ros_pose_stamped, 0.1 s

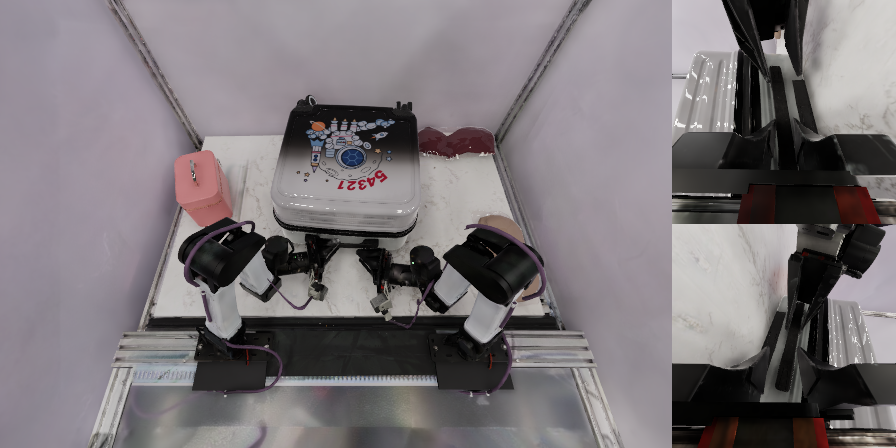R 229 -35 63, 22 95 -24, 8 23 97, 46. L 264 39 69, 22 -96 -18, -15 15 -98, 26. Camera -113 13 856, 50 3 -87, 1 -100 -3
right_pose: {position: {x: 0.2287, y: -0.0347, z: 0.0634}, orientation: {x: 0.100, y: 0.782, z: 0.613, w: 0.059}}
right_gripper: {position: 0.0457}
left_pose: {position: {x: 0.2645, y: 0.0388, z: 0.0687}, orientation: {x: -0.129, y: 0.756, z: -0.640, w: 0.039}}
left_gripper: {position: 0.0257}

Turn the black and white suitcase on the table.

right_pose: {position: {x: 0.2295, y: -0.0359, z: 0.0648}, orientation: {x: 0.105, y: 0.781, z: 0.613, w: 0.061}}
right_gripper: {position: 0.0464}
left_pose: {position: {x: 0.2620, y: 0.0220, z: 0.0696}, orientation: {x: -0.063, y: 0.763, z: -0.640, w: 0.058}}
left_gripper: {position: 0.0000}
